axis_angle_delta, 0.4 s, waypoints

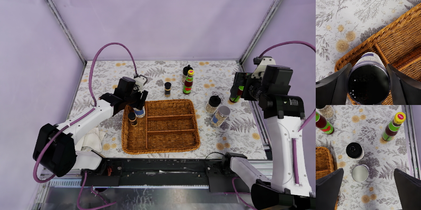R 271 -336 304, 80 -8 -59, -10 -99 0, 85. L 321 127 141, 62 -34 -71, -49 -87 -1, 58. Camera -121 12 855, 50 2 -86, 1 -100 -2

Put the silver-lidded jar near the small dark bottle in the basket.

right position: 0.0 0.0 0.0; rotation: 0.15 0.98 0.10 0.1; gripper: 8.5
left position: -0.2 0.2 -0.4; rotation: 0.50 0.65 0.57 1.1; gripper: 4.3
